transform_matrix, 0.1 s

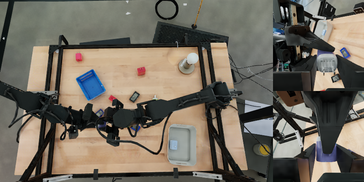R -130 119 268, -12 85 -51, 94 -7 -34, 29. L -126 127 273, -24 -85 -47, -29 52 -80, 29. Camera -185 -17 996, 26 -1 -97, -2 -100 1
right matrix: 0.330 0.936 -0.122 -0.130 0.519 -0.072 0.852 0.119 0.788 -0.345 -0.510 0.268; gripper: 0.029
left matrix: -0.927 -0.290 -0.236 -0.126 0.052 0.524 -0.850 0.127 0.370 -0.800 -0.471 0.273; gripper: 0.029

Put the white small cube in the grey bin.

right gripper: 0.000
left matrix: -0.927 -0.291 -0.236 -0.126 0.052 0.524 -0.850 0.127 0.372 -0.800 -0.471 0.274; gripper: 0.053
